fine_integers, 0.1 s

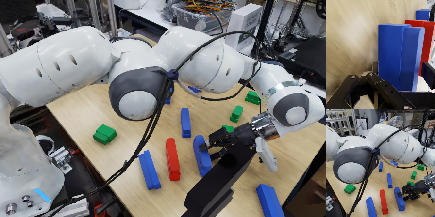R 484 -209 39, -74 38 -55, -49 25 83, 67. Camera 138 -487 624, 40 62 -68, 84 -54 0
48440,-20941,3945,12550,-20477,-10997,6698

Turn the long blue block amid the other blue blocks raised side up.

49012,-21406,5378,12474,-20360,-11077,6727
